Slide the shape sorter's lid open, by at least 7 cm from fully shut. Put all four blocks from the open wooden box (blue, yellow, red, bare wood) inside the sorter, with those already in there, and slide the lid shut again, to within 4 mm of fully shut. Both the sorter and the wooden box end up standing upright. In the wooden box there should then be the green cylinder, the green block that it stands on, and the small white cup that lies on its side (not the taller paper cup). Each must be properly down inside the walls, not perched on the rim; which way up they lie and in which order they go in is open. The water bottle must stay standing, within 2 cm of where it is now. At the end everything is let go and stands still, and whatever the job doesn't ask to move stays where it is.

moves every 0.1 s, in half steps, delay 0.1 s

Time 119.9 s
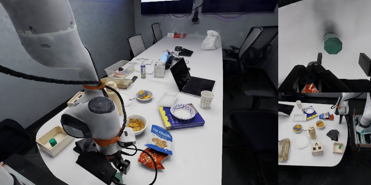C532 R471641324498600503414497552066e439475314

R500510489
R500506496
hold
hold
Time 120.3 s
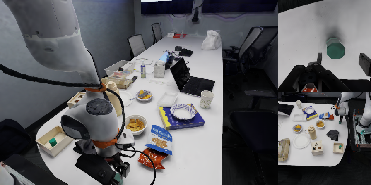C532 R471643323500600500414500551066e441476315

R502496501
R502496501
R500496500
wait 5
R503510499
R503524497502498501500
R504546495
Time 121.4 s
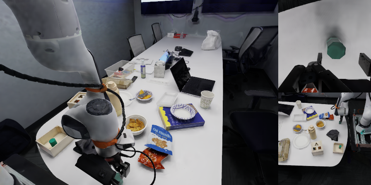C532 R471643323500600501414500551066e444478313

R504566495
R502570496e615578468
R499568502
R497552507
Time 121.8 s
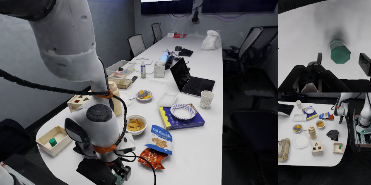C532 R472649321500600501414500551066e454483308

R496534514
R498522514
R499514513
R500512511
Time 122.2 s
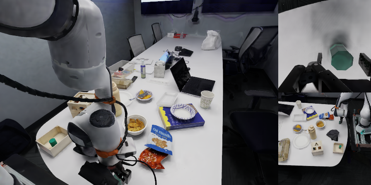C532 R472652321500600501414499550066e459487307

R499512508
R498512505499502502460
R498510504499502502460
R499506502498502499460e507508503
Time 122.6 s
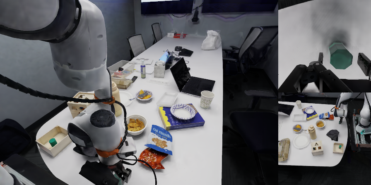C532 R472653323499600501414499550048e460488307

R500502500498500499460e505506502
R501500498498500499460
R498500499500500500462
R498500499500498500463
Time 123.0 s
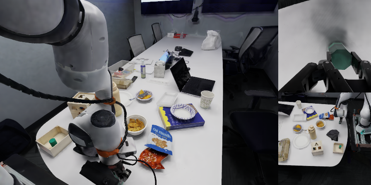C532 R472653323500600501414499551038e460488307

R498500499500498500463e500500500
Re500500500
hold
hold
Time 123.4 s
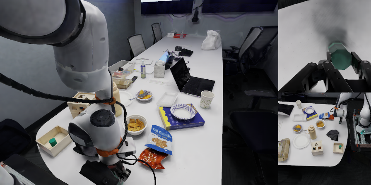C532 R472653323500600501414500551038e458487310

hold
R498488499
R498476499
R497444507501496503490
R497412516501494503490
R494386557502490501490e281384569
R485366603505486498490e268382535
R472382602507490499490e310402503
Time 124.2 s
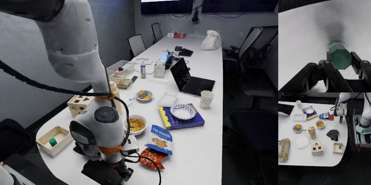C532 R476645326501600498411501545038e442480318

R451398605506490501490e343420478
R439416598505492504490
R438434586504492506490
R439448578504492506490
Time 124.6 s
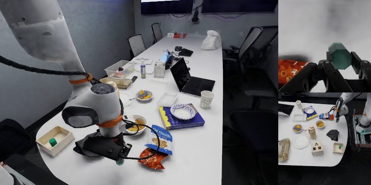C532 R471635342502600499407502537038e425472320

R439456578504490506490
R437460577502490505490
R433464577502488505490
R430464578502488505490
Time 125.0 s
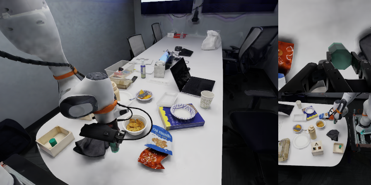C532 R465631352502600499404502529038e419470319

R429466576502488505490
R426468572502488505490
R423470571502486505490
R422472566501486507490
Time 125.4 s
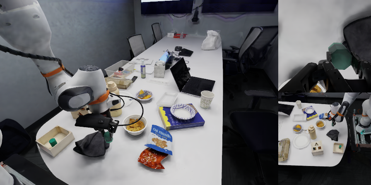C532 R455629365502600501402502518038e414469319

R416474561499486506490
R410474559499484506490
R408476555500484504490
R403478551500484504490
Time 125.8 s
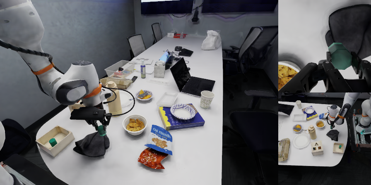C532 R444627374501600501400501508038e411469319

R399478545498484504490
R401478539498486504490
R399480534498486504490
R397480531498486504490
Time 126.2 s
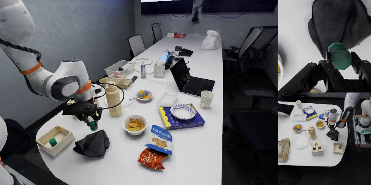C532 R433627380501600501400501498038e407469320

R397480524498486504490
R395482519498486504490
R393484514498486504490
R395484510497486503490
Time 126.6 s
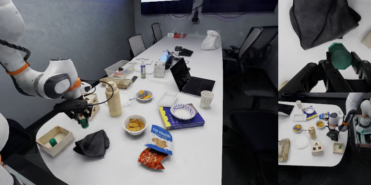C532 R419627384500600502401501488038e404469320

R394486503497486503490
R393488499497486503490
R395488495497488503490
R396492489497488501490
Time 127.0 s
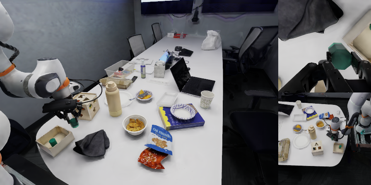C532 R403627385499600501403500477038e399469320

R395494484497490501490
R397496480498490499490
R398502472498492499490
R405508467498492499490
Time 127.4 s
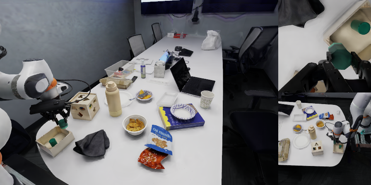C532 R389627384499600501404499471038e396469320

R415512464498494499490
R436510472
R450512475
R460514478
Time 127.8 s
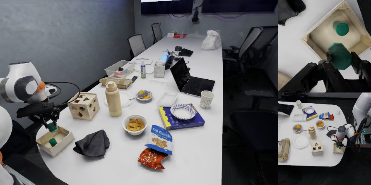C532 R379629380499600499406498466038e392470320

R463514479
R467512481503504499490
R471510483
R474508484
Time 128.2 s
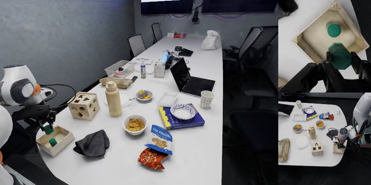C532 R375632378499600499406499465038e390471321

R480502487
R483504488
R483508488
R483512488
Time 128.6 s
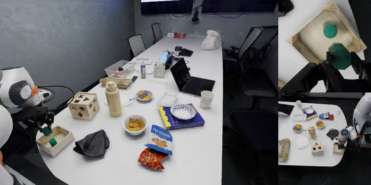C532 R373633378499600500406499465038e388472323

R485510489
R487506490
R490500493500506500490
R489496495502506501490
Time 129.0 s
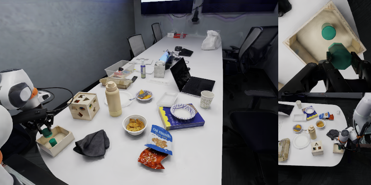C532 R372635377500600500406500465038e387472324

R491496496
R493496497
R496496494
R500496496
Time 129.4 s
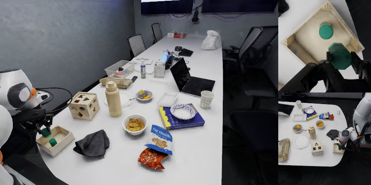C532 R371635377499600500406500467038e387472323

R502496496
R503496499
R503496499
R503496499
R501494498
R500494500
R502496501
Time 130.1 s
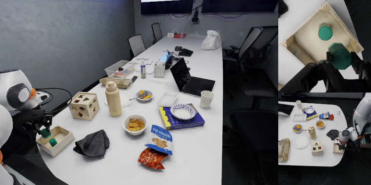C532 R371634376499600501406500467038e387472323

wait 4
R501510503498496499490
R499518506498494499490
R499536508498494499490
R499554513
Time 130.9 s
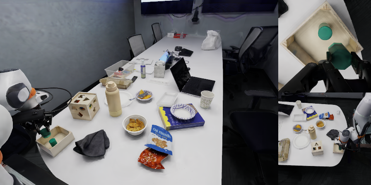C532 R371634376499600501406500467038e387473324

R499568513
R498574514
R496568514
R496562514
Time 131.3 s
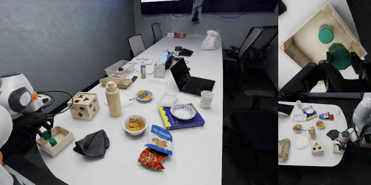C532 R372641376500600500406500466038e385477329

R495554511
R495548511
R496544509
R496538509
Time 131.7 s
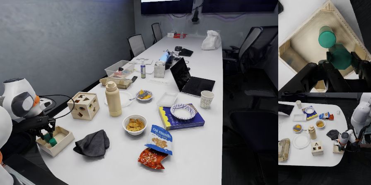C532 R372646376500600500406500466038e383480334

R494538508
R495538506
R495536506
R495532506
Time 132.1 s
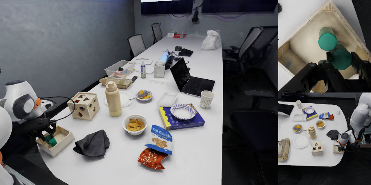C532 R372648375500600500406500466038e383482336

R494526508
R494522508
R494520508
R495518506
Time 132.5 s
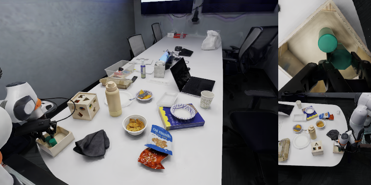C532 R371649376500600500406500465038e383483337

R498514505
R498508504
hold
hold
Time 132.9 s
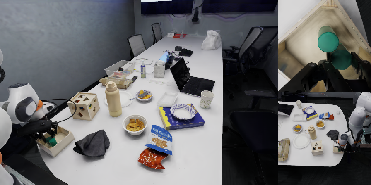C532 R371652377500600500406500465038e383485339

R501496498
R501496498
R501496498
R501496498
R501496498
R501496498
R501496498
R501496498
R501496498500500500514
R501496498500500500509
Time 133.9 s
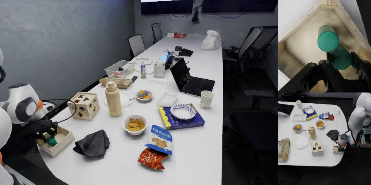C532 R371652377500600500406500465038e382485340

R501496498500500500509
R501496498
R501496498
R502496496
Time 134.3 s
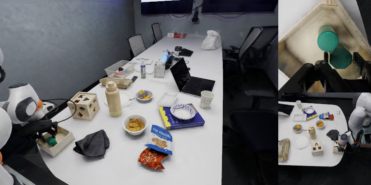C532 R371651377499600500406499465046e383485339

R502498496
hold
hold
hold
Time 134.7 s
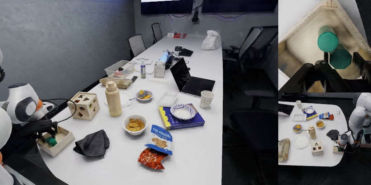C532 R371651376499600500406499465046e383483338

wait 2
R503488499
R505476498
R505448498
R506426496
R526418496498506499500
R542420499498512499500
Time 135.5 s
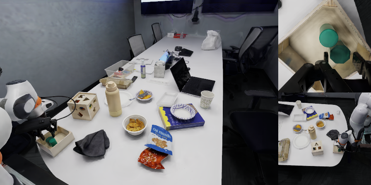C532 R372644377499600501406500465046e385479333

R581428501496526500500
R610438503496536500500
R634448503496546500500
R646454501496552500500
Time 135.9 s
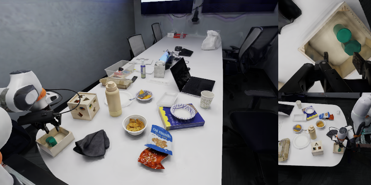C532 R389634379500600502401500483046e393472325

R647462495496558500516
R642466491497562503516
R635472486497568503512
R633474482497570503500
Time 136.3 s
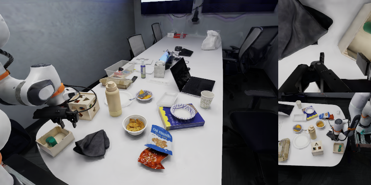C532 R409630379500600502400500509062e400469321

R630478479497572503500
R629480476497574501500
R627482471499576502500
R627484467499578502500
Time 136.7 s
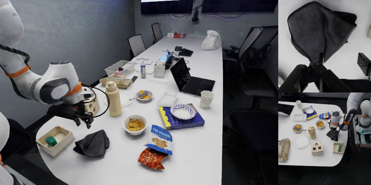C532 R430628375501600502410500543062e406468318

R625486461498578504500
R623486459498580504500
R622488458498580504500
R623488459498580504500
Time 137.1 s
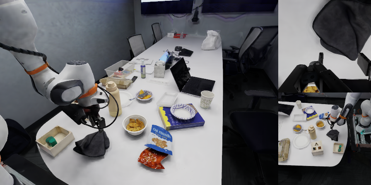C532 R449626367501600502433499574062e412468316

R623490454498580504500
R627494451499580502500
R627498445497578501500
R628502439496578500500
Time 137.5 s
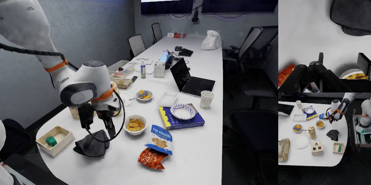C532 R466625359500600503467497594062e416468315

R629508432495576502500e538518528
R629510426493576501500e542522534
R628514419493574501500
R625518416493572501500
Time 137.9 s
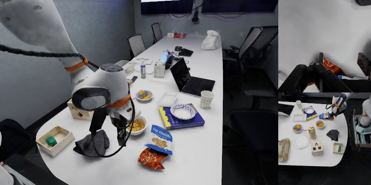C532 R483625347500600503503497600062e422469315

R623522410495570502500
R622526403493568501500
R621532396493564501500
R617536390493560501500
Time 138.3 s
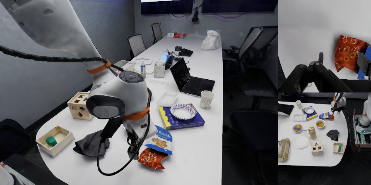C532 R498627332501600503537497593062e429472317

R611546389493552501500
R604554389495546502500
R586566409495530502500
R570574426497516503500
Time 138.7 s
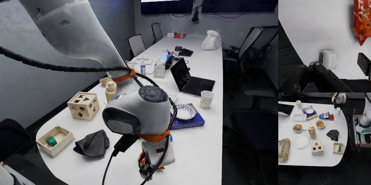C532 R512632313502600502560497580062e440478321

R550570457497506503500
R536564479
R528546495
R523532502
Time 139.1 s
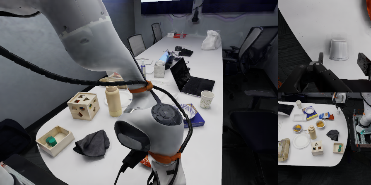C532 R515639309501600501562498578062e446483322

R523520502
R522514501
R521512498
R519512497
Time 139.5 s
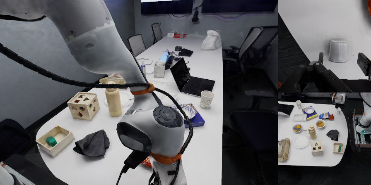C532 R516640309501600501562498579062e448485323

R515512496
R510510498
R504506500
hold
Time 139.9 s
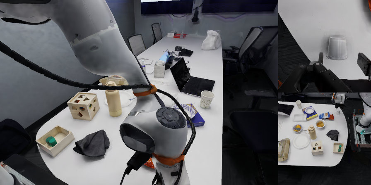C532 R518642309501600500561499579062e449487324

hold
R497498503
R497496501
R497496501
